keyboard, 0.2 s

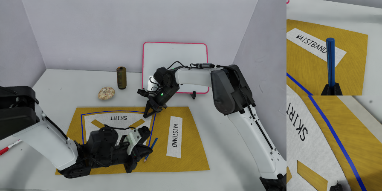R 37 604 574, -61 75 -26, 51 62 60, 0. L 37 547 353, 86 34 37, 39 0 -92, 6. Camera 620, 2 65 76, 100 -4 0

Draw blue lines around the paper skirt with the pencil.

L> a14 w9 q2 x6
